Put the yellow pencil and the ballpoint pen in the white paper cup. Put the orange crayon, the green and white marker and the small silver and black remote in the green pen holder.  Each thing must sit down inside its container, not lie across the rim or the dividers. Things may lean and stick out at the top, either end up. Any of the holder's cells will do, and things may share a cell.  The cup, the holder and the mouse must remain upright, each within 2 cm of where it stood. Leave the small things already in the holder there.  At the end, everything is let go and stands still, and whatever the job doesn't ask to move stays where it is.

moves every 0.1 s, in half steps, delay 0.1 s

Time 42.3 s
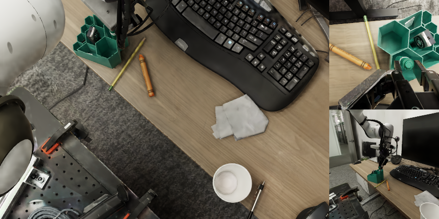C579 R474735344478595477430501572031e440614265

R503508513504494501509
R501508513504494501500
R501508511
R502508509
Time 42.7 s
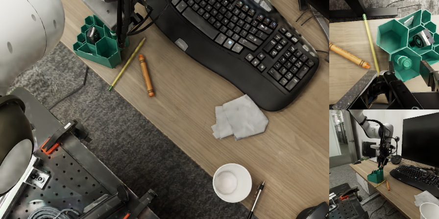C579 R473735345479595478429501571044e440615265

R505506505
R505504504
R506502502
R502500501
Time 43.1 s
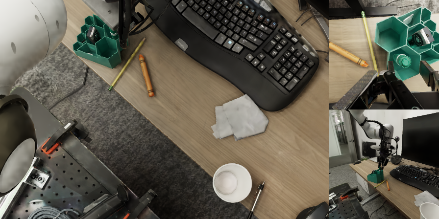C579 R474736346478595478429499570044e440616266

R502480501
R501462498
R504428501
R507398498
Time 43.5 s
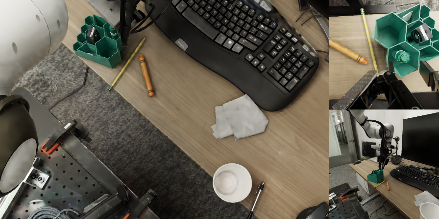C579 R475735348479596480428499570044e441615265

R529378479494500500500
R553370459493498502500
R569398438491496502487
R579428427491494502487
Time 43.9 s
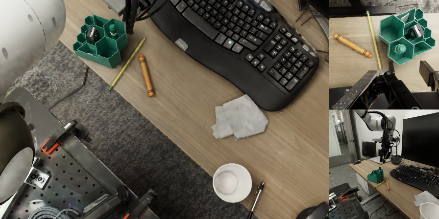C579 R479720348478595480428498569043e441612263

R576454422491494502490
R548474439491494502500
R546478440491494502500
R548478439491492502500
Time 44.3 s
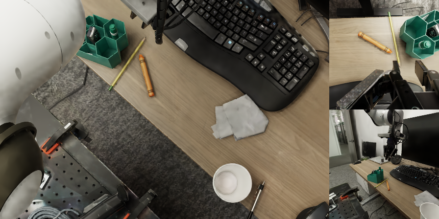C579 R490714340477595478427498568031e445609259

R559476431491492502500
R547478443492494500500
R550480439492494500500
R553480436492492500500
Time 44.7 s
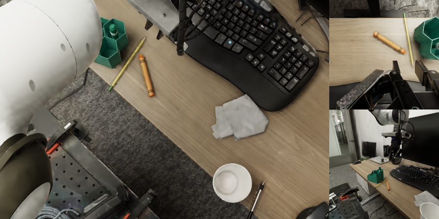C579 R500713333477594476425499566031e449609257

R559482429491492502500
R545482442491494502500
R548486441493494502500
R553490438491492502500
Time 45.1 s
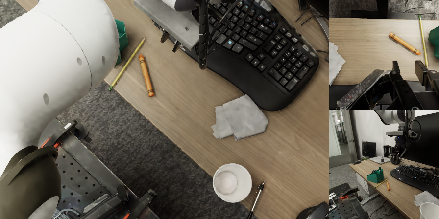C579 R508712325477594474423499564031e452609255

R561492432491492502500
R547494445491494502500
R551498444491494502500
R554500440491494502500
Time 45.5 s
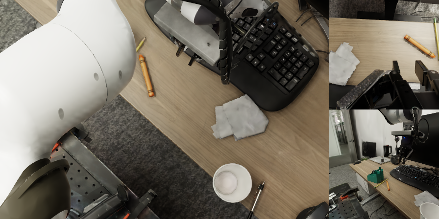C579 R517712317477593472421499561031e455610253

R562502434491492502500
R548500447492494500500
R551502446491494502500
R552504442491492502500
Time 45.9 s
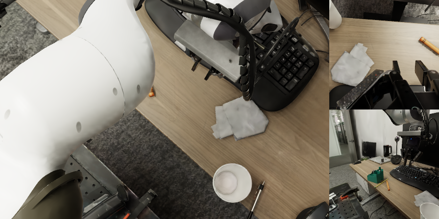C579 R525713309477593470419499559031e458612252

R560506434491492502500
R546504446491494502500
R549506445491494502500
R552508442491494502500
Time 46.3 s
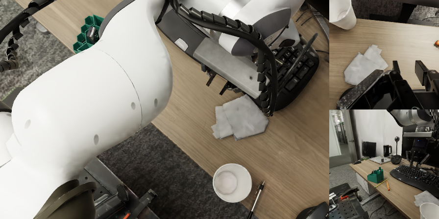C579 R533715302477592468418499557031e462614250

R558512433491492502500
R544508448491494502500
R545512444491494502500
R548514441491492502500
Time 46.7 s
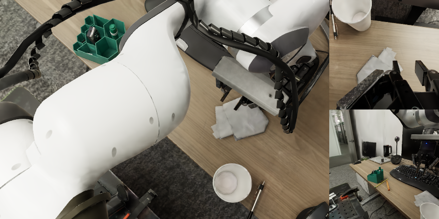C579 R541717294477591466416499555031e466617249

R556516435491492502500
R542512447491494502500
R542516445491494502500
R543520442491492502500
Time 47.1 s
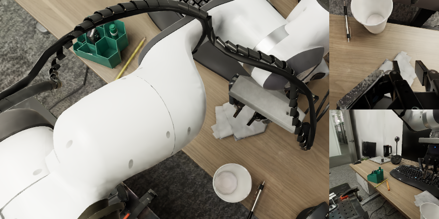C579 R548721285477590464415499552031e469621247

R550524433491492502500
R539518449491494502500
R540524445493494502500
R541528443492492500500
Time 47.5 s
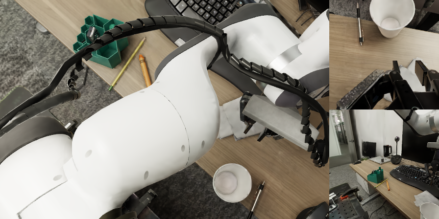C579 R555725277477590462413499550031e473625245

R546534434491492502500
R537526450492494500500
R537534450494494498500
R535540448494492498500
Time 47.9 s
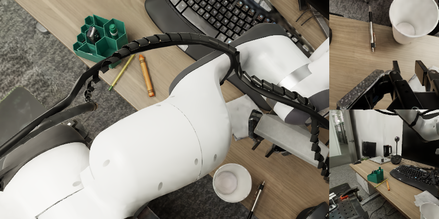C579 R560731269476588459412498548031e476630243

R538548440492490498500
R530536452494492498500
R526544451494492498500
R523548455494492498500
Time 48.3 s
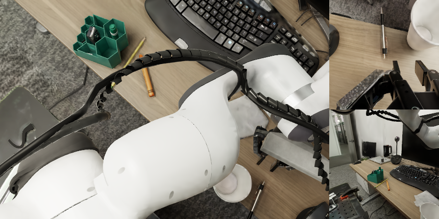C579 R564738261477587458411498545031e479634241

R522550452494492498500
R518546457494492498500
R515540463494494498500
R511530470494494498500
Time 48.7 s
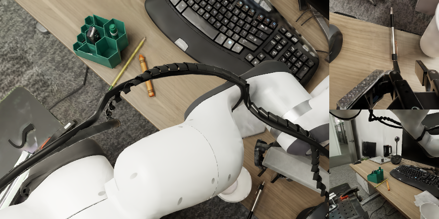C579 R565746254477587456410498543031e481638240

R506522477494494498500
R505518481495496496500
R505514483495496496500
R505512483495496496500
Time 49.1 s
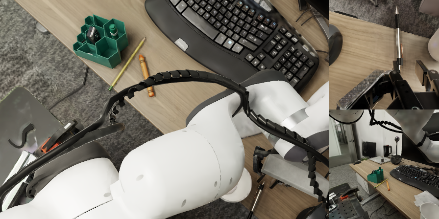C579 R566751252477586455409498542031e481641239

R503510482495496496500
R503510482
R501508482
R500504484
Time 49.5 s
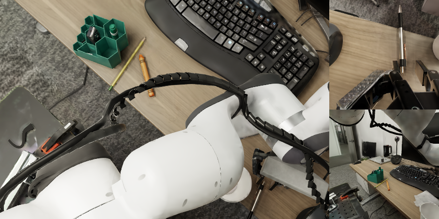C579 R566753251478586455409498541031e482642239

R500498485
R501496488
R501494490
R501492490
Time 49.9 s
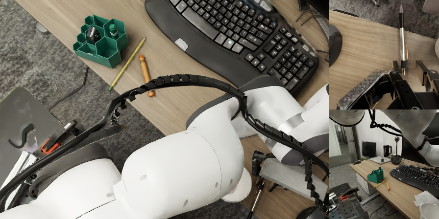C579 R566754250478586454409499541031e482642239

R501494490
R498492491
R497492495
R496492499
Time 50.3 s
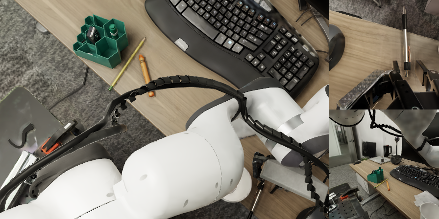C579 R567755249479586454409500541031e482642239

R495490503
R495490503
R498492501
R498496499
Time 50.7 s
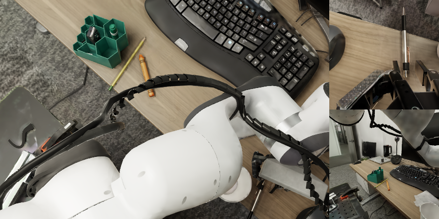C579 R566754249480586453408500540031e481641240

hold
hold
R500504500
hold
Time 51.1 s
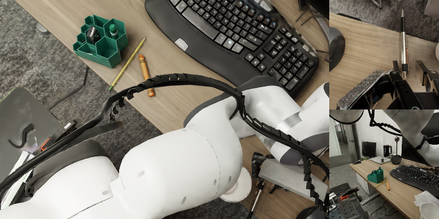C579 R566753248479586453408500540031e481640240

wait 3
R502508501
R502514499502504501500
R502518499
R504524499
R504530501
R505532505
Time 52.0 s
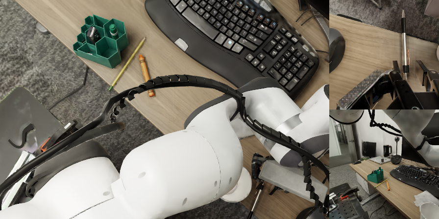C579 R566754247479585452408500540031e481641239

R506530508
R508530508
R507528510
R509528511
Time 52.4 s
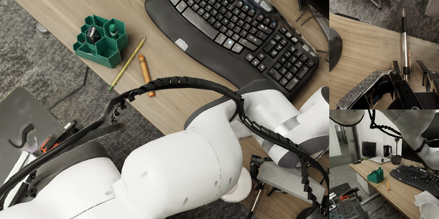C579 R565756247479585452408500540031e481642239

R509528511
R509528511
R507530510
R507530510
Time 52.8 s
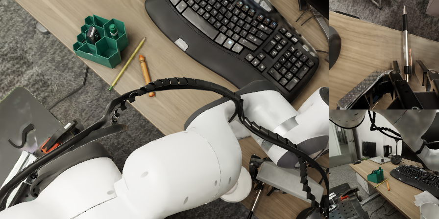C579 R566758247479585452408500540031e482643239

R507530510
R507532510
R507536510
R507540510
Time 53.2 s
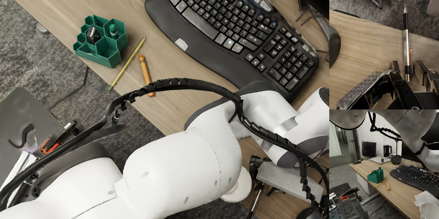C579 R566759247479585452408500540031e482644239

R506546510
R500500500500500500500
hold
hold
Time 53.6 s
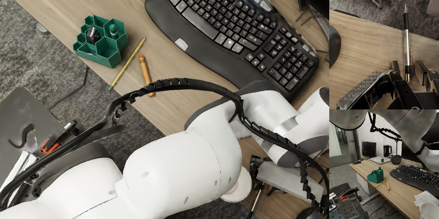C579 R566759247479585452408500540031e482645239

hold
R498502499500500500468
R498504499500500500468
R498506499500500500472
R498506499500500500481
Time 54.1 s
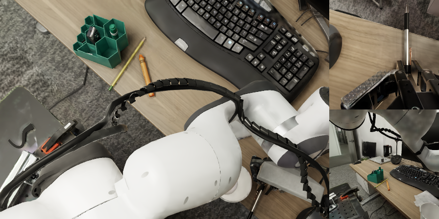C579 R566759247479585452408500539015e482644239

R500490506500500500488
R503472513500500500488
R508446525509498498488
R509420536517496499490
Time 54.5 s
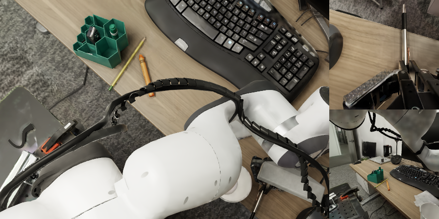C579 R567758247480585452408501539012e482643239

R507404541530492496490
R500398544541488495490
R491400541549486495490
R479400538552486498490
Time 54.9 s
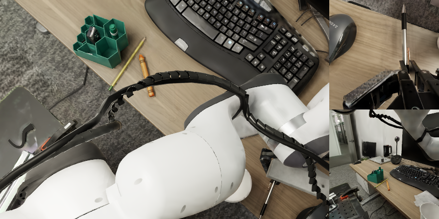C579 R571746254487592462406501534012e480632237

R472402534554486499490
R467402534555486497490
R466404534555486497490
R462404533554484494490
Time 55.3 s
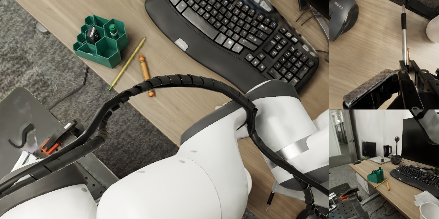C579 R571732260492599486404496526012e476614230

R460404532554484494490
R458404530552484492490
R453406526552486492490
R450406523552486492490
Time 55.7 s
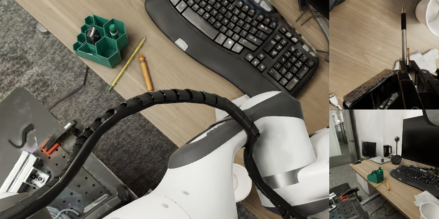C579 R567718266496599511402494517012e470600220

R443410519552486492490
R437414516553486490490
R435430509548486491490
R437446501542488491490
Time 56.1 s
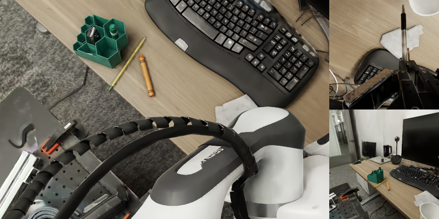C579 R559706271498593537400494508012e462590212

R445458497534490491490
R464470496525494492490
R476484495519498493490
R487492494516498494490
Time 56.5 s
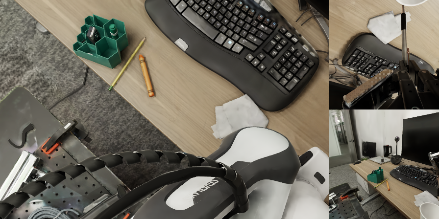C579 R550702270497587550400496501012e455585207

R495498495516500494490
R500498494514500496490
R504496493514500496490
R507494496514500496490
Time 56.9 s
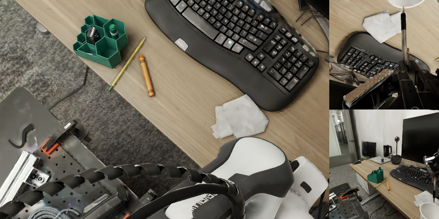C579 R546705269497584554400497499012e454584206

R507492496514500496490
R511490499512502495490
R514486502510502494490
R517484505509502496490
